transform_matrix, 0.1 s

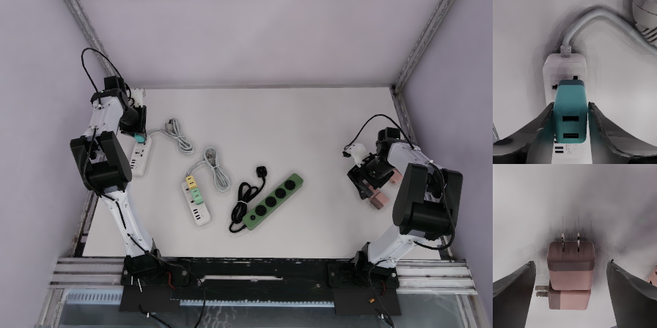R 278 -373 28, 13 11 -98, 67 -74 1, 66. L 466 422 77, 36 -2 -93, -4 -100 0, 26. Camera -152 10 945, 49 3 -87, 1 -100 -3
right matrix: 0.727 0.674 0.133 0.278 0.665 -0.739 0.111 -0.373 0.173 0.008 -0.985 0.028; gripper: 0.066
left matrix: 0.931 -0.039 0.362 0.466 -0.035 -0.999 -0.017 0.422 0.363 0.003 -0.932 0.077; gripper: 0.026

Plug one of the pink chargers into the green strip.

right matrix: 0.736 0.667 0.115 0.277 0.658 -0.745 0.110 -0.373 0.159 -0.005 -0.987 0.022
left matrix: 0.925 -0.042 0.378 0.465 -0.035 -0.999 -0.027 0.421 0.379 0.012 -0.925 0.084; gripper: 0.000
